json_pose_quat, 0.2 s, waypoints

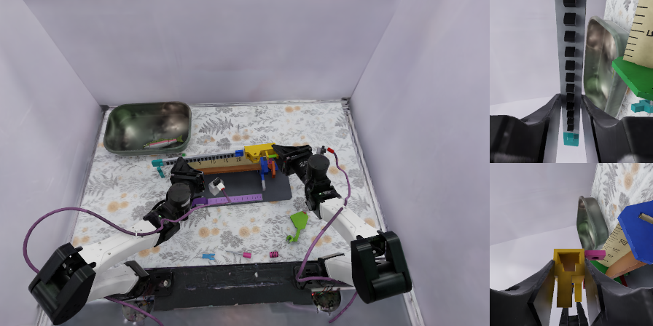R 383 -160 201, 90 37 -24, -25 -2 -97, 33. L 346 153 202, 97 -14 -19, -20 -1 -98, 22. Camera -81 -27 966, 48 -3 -88, -4 -100 1
{"right": {"position": [0.383, -0.160, 0.201], "rotation": [0.525, -0.636, 0.463, -0.324], "gripper": 0.033}, "left": {"position": [0.346, 0.153, 0.202], "rotation": [0.405, -0.518, 0.573, -0.489], "gripper": 0.022}}

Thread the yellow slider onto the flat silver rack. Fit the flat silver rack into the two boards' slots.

{"right": {"position": [0.382, -0.154, 0.201], "rotation": [0.523, -0.636, 0.467, -0.322], "gripper": 0.000}, "left": {"gripper": 0.000}}
